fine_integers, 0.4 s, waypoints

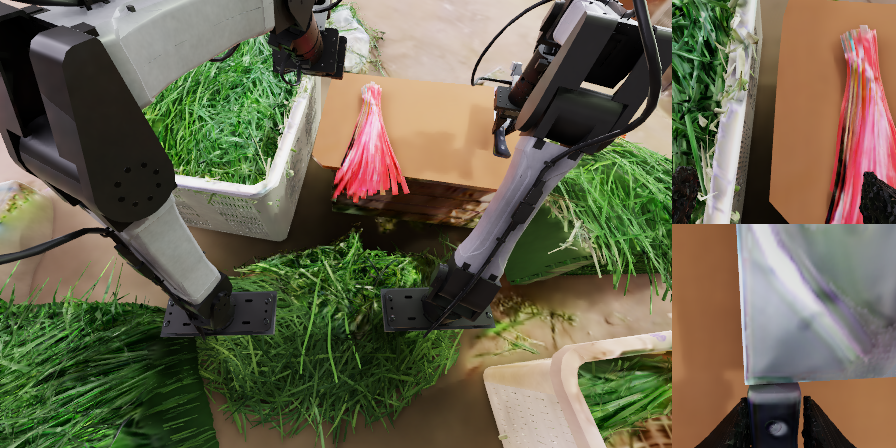R 405 -425 350, 2 -5 -100, -30 -95 4, 26. L 429 20 499, 63 -10 -77, -16 -99 -1, 79. Camera -83 -8 840, 44 -2 -90, -2 -100 0
40477,-42516,34998,30629,-4717,432,2650,42861,1950,49925,29046,-2402,10441,7948

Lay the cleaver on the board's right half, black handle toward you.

43067,-38414,35587,31247,-2386,1017,0,42805,1913,49867,28995,-2318,10465,8009
